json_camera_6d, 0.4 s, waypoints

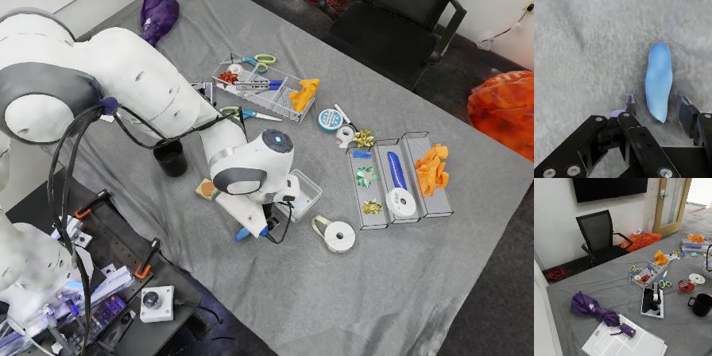R -42 131 1017, -19 61 77, -72 -62 32, 44. Camera 985, 0 -45 -89
{"arm": {"position": [-0.042, 0.131, 1.017], "rotation": [-0.670, 0.494, -0.555, -0.719, -0.620, 0.316], "gripper": 0.044}}

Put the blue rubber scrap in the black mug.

{"arm": {"position": [-0.044, 0.130, 1.015], "rotation": [-0.670, 0.493, -0.555, -0.718, -0.621, 0.315], "gripper": 0.001}}
